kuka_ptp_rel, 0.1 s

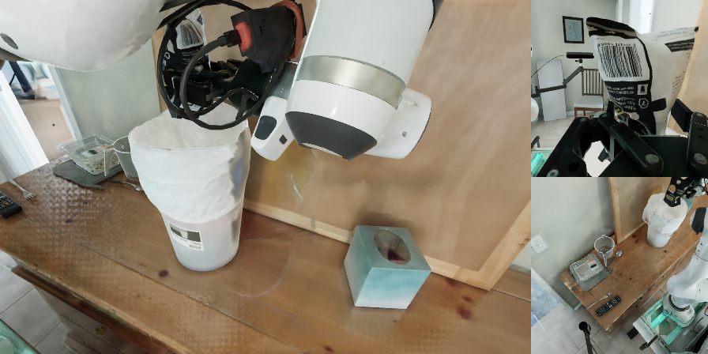R joints -49 29 -12 -79 72 34 59, 414 -254 424, 4 100 4, 100 -5 6, 72. Camera 75 -559 525, 75 34 -56, 44 -90 5

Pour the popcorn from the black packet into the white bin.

PTP_REL {A1 0.05, A2 -0.01, A3 -0.02, A4 -0.06, A5 -0.02, A6 0.00, A7 -0.01}
GRIP(54.8)
